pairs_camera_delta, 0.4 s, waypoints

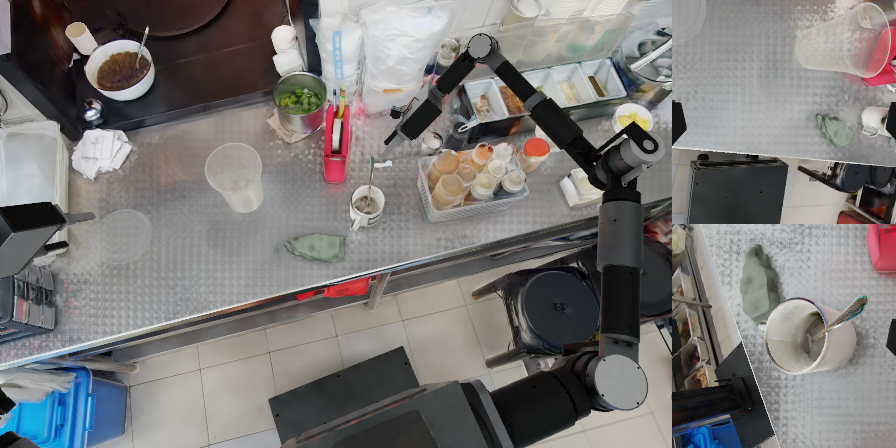R 122 -185 1070, -60 62 51, 19 -50 84, 82. L -481 13 820, 30 -15 94, 74 -59 -33, 82. Base. Camera 1157, 0 -36 -93

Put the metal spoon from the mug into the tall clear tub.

R: position x=+3 y=+5 z=+71 rotation rx=-7.3 ry=-3.2 rz=+4.5 | L: position x=+0 y=+0 z=+0 rotation rx=+0.0 ry=-0.1 rz=+0.0 | base forward=+0 left=+0 turn_left=+0.0
